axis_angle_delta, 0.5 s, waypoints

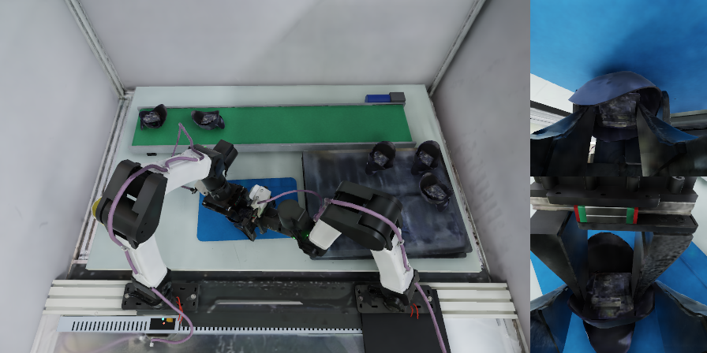R 234 94 34, 44 87 -23, 89 -45 2, 76. L 232 100 39, -12 -24 -96, 88 -48 1, 40. Camera -173 9 950, 50 2 -86, 1 -100 -2

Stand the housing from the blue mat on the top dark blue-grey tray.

right position: -0.1 0.0 -0.7; rotation: -0.78 0.57 0.27 1.6; gripper: 6.2
left position: 0.6 1.0 2.7; rotation: -0.15 -0.77 -0.62 1.0; gripper: 5.7
